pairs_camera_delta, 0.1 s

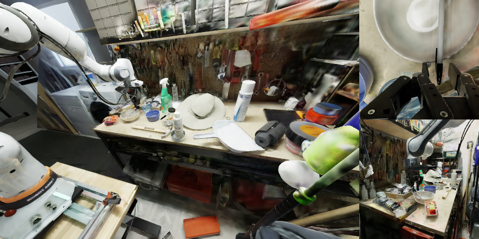R -354 -106 876, 5 85 52, -71 -34 62, 34. Camera 449, -8 -82 -57

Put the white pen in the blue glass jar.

position x=-1 y=+4 z=+6 rotation rx=+1.2 ry=+1.2 rz=+0.8 grip=-34
